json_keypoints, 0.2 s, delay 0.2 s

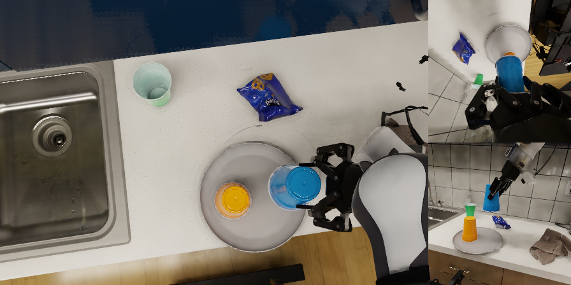R 457 -144 246, 14 50 -86, -97 23 -3, 69. Camera 441 23 907, 18 -3 -98, -14 -99 0
{"arm": {"points": [439.5, -203.0, 349.0, 499.7, -153.8, 247.3, 413.4, -133.2, 244.9]}}

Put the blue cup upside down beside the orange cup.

{"arm": {"points": [441.5, -216.4, 252.8, 501.0, -164.6, 152.1, 415.6, -141.4, 152.5]}}
